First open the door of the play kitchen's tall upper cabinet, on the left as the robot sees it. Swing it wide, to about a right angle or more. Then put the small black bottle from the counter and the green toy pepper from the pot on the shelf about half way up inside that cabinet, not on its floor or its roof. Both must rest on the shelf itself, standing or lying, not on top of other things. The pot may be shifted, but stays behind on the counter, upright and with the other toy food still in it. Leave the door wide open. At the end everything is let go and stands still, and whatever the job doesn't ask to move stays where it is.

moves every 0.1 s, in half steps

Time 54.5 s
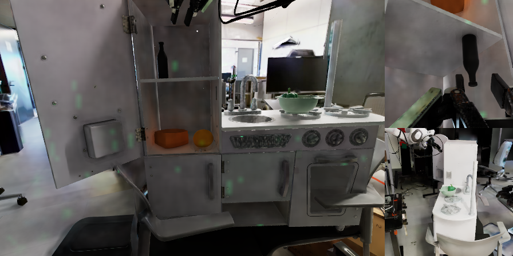C514 R496467381464571560415500448032e594407255

R588528490500506500489
R592528484
R595528482500504500500
R593528480500504500500
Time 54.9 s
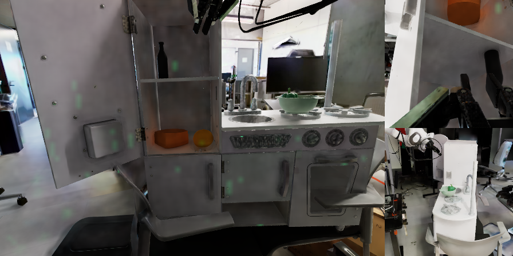C514 R509473381467573560413500451026e598405252

R592528484500504500500
R592528486502504502500
R590526488502504502500
R591528492502504502500
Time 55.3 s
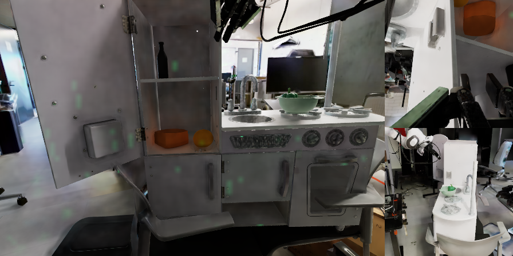C514 R523478381469574559411500454026e601403249

R591528496500504500500
R587526500
R586524504502502500500
R586524508502502500500
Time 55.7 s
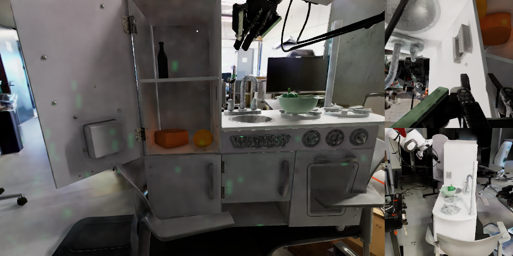C514 R536484382470576558410499455026e604403248

R583524509
R585524516502502500500
R584524520
R582524521502502500500
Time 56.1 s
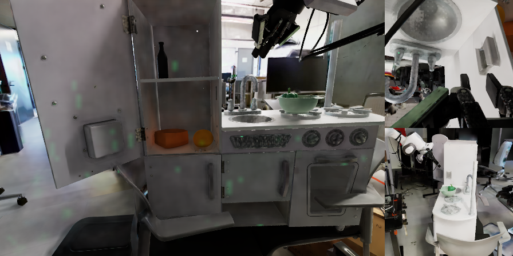C514 R550489385471577557410498457026e605403248

R579526529502502498500
R577528533500502498500
R572532536
R570534544498500500500
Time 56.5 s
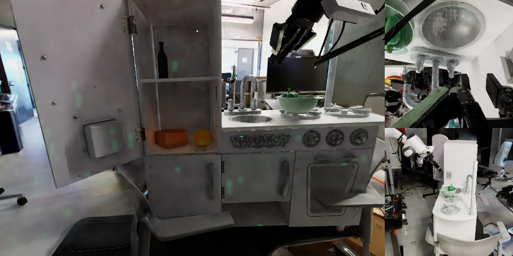C514 R563493389472577557409498458026e607403250

R569534550
R562530555498498500500
R562530561498496500500
R563530563496496502500
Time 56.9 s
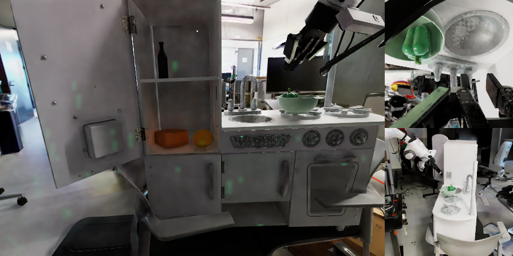C514 R574498394473579555409498458026e608405255

R561530565
R563530567
R563530569498498502500
R561530567
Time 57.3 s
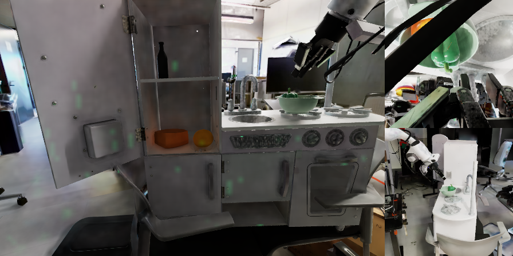C514 R586503401472580553410497457026e611408262

R563532567496498502500
R565532568
R561530565
R546522555
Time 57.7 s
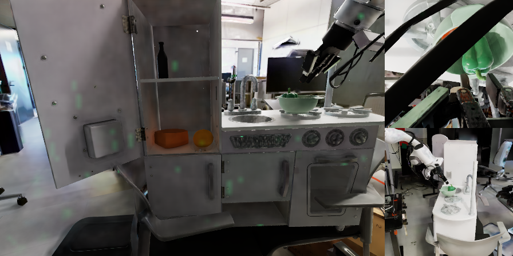C514 R596508407472581551410496457026e614411268

R539520551498498502500
R531516544
R530514542
R530512538
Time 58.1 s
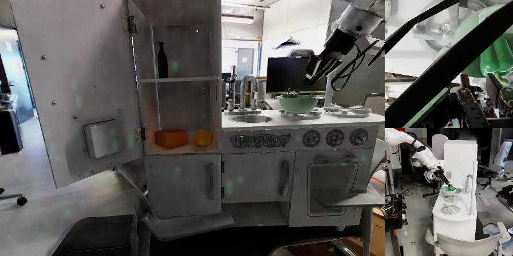C514 R601510411471582550410495456026e616414272

R526512535
R523510531
R519510528
R519510526500500500500
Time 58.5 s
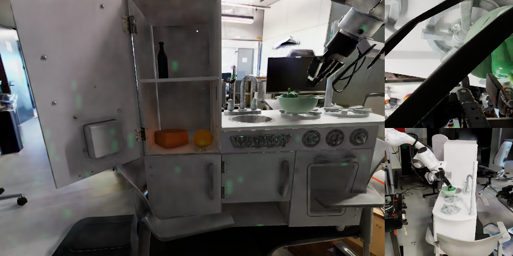C514 R604511414471582550410495456026e617416275

R519510526
R517508524
R514506522
R510504519
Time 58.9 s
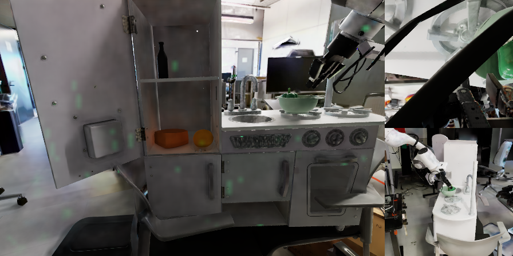C514 R605512415471582550410494456026e617417276

R506502517
R506502515
R506502515
R507504513
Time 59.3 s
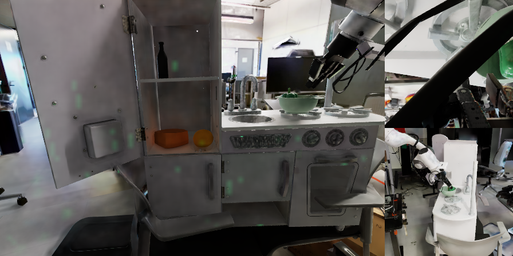C514 R606512416471582550410494456026e618417276

R505504513
R503504508
R502502504
hold
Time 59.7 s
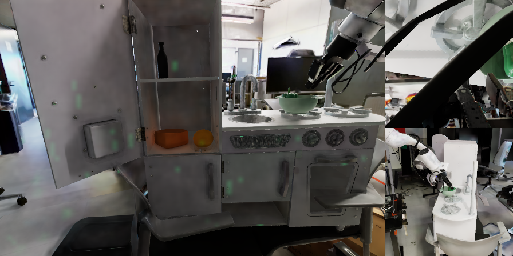C514 R606513417471581550410494456026e618418278

hold
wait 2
R494514499498498498500
R488528501
R484544502
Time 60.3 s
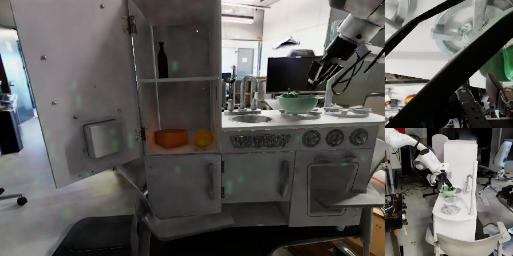C514 R606515417471582549411494456026e618418278

R479554506
R483552508
R487546513
R490530513504502498486
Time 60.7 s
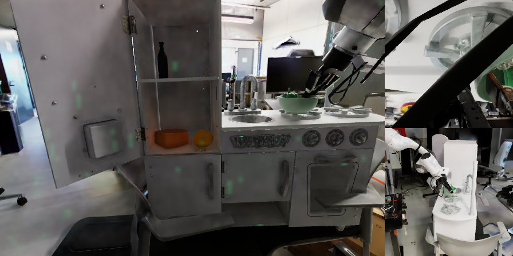C514 R604523416470583547411494455025e618421281

R494514513506504501486
R495504511506504501484
R495498509506504501494
R495498509506504501493
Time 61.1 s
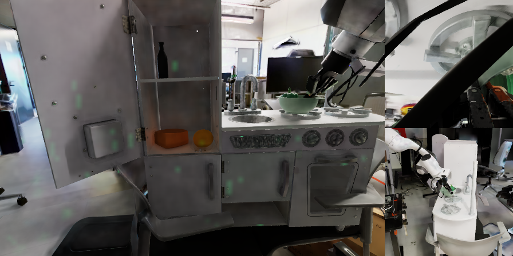C514 R604524417471583547411494455007e618422282

R495500509506504501500
R495500508
R493502505
R496502504502502502494
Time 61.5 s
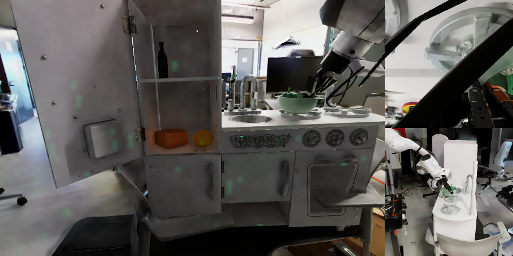C514 R604524417471583548411495455006e618422282

R496500504502502502494
R496500504502502502494
R496500504
R496492504
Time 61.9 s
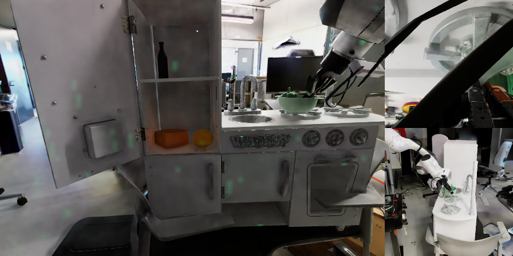C514 R603524417471583548411494455006e618422282

R498484504
R505476509
R510472515
R522476523
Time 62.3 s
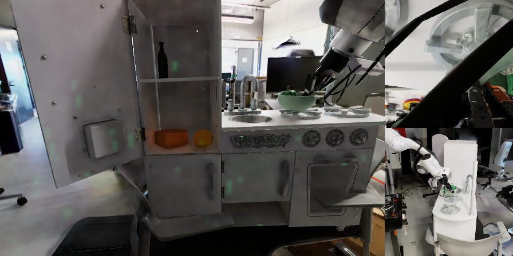C514 R604522419471582550411495456006e618422283

R531484530
R537494532
R537500532
R531502530
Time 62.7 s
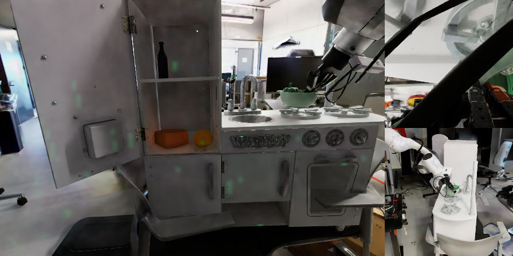C514 R608520424471581551410495456006e619424284

R524508523
R516512516
R513514511
R509516505
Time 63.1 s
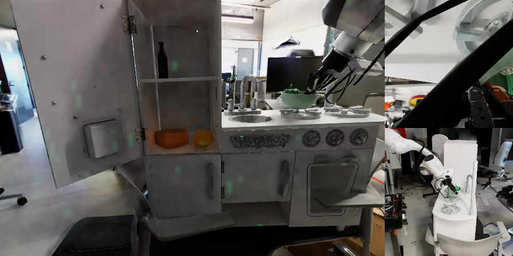C514 R610522427471581551410494457006e620427287

R510516503
R508516499
R508510499
R506506499
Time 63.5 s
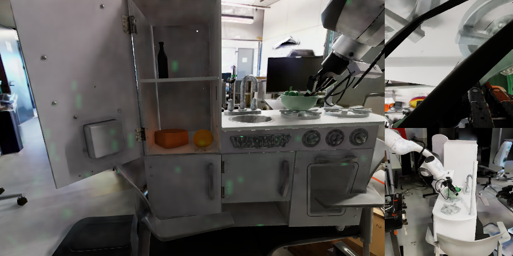C514 R610524427471581550410494457006e620428288

R506506497
R506506497
R505506494
R505506494
R505506494
R505506494
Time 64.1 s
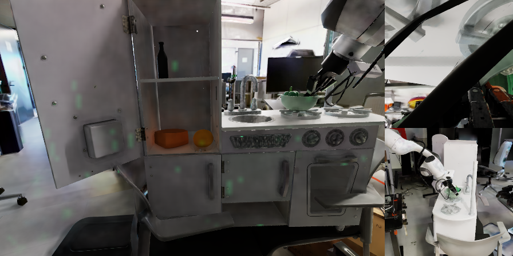C514 R610524427471582550411495456006e620428288

R504506496
R504506496
R502504496
R500504498
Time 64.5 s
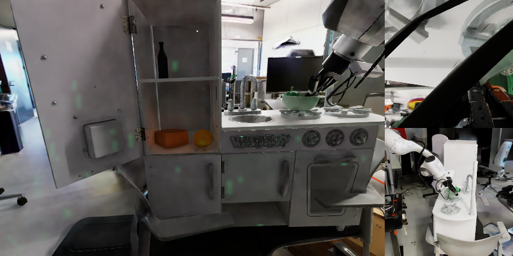C514 R611524427471582549411495455006e620428288

R498504498
R498504498
R498504498
R498504498
R498504498
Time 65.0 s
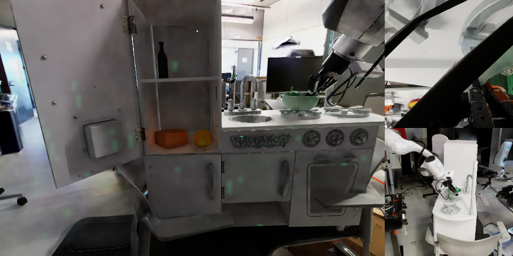C514 R611524427471582549411495456006e620428288

R498502498
R498502498
R498502498
R498502498500500500520
R498502498500500500520
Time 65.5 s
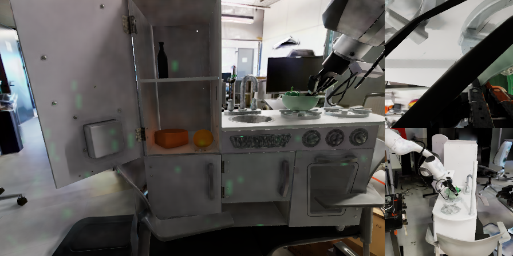C514 R611525427471582549410494456011e620428288

R498500498500500500519
R500492502502500498510
R500462504
R502440504
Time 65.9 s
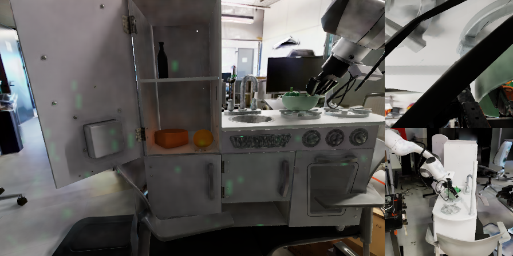C514 R611526426471583548411494455026e620429288

R494404499504506498500
R485378490504512498500
R465386474502526498534
R450408458502536498534
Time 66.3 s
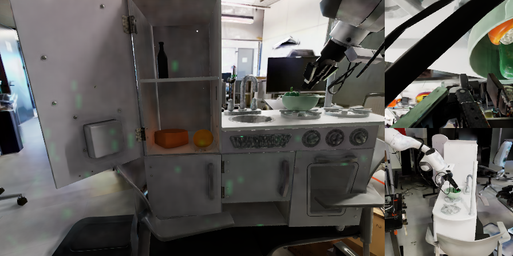C514 R609512428476582552407496463032e616424284

R457444455502530498532
R459464451504532496522
R471476452504532496513
R479478455506532497500
